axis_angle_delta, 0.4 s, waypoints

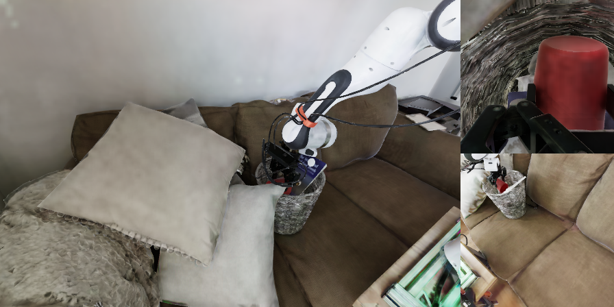R 538 170 223, -3 20 -98, 100 -2 -4, 67. Camera 69 722 832, 69 -45 -56, -51 -86 6

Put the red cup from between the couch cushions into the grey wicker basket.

position: 0.4 -0.1 -0.3; rotation: 0.16 -0.84 0.52 2.4; gripper: 8.4
